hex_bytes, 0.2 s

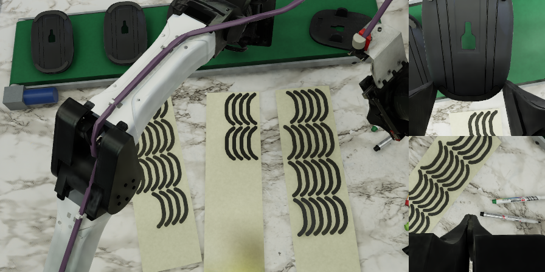R 197 713 323, -44 77 46, 73 1 68, 0. L -13 751 520, 7 75 66, 99 3 -14, 80. Camera 852, -9 92 38, 100 9 0

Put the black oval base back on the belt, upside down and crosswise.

800800800800800800FFF7C580685D8027F880233D
